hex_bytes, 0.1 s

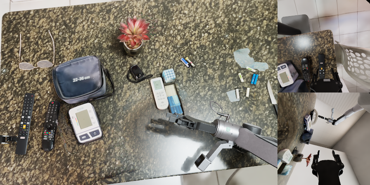R 105 800 143, -96 -13 24, 4 -93 -37, 55. L -452 885 82, 1 100 6, -100 1 3, 55. Camera 986, 0 96 27, 100 0 0

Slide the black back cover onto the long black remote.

8008008008008008003337EF80B7DD80F8017FC339
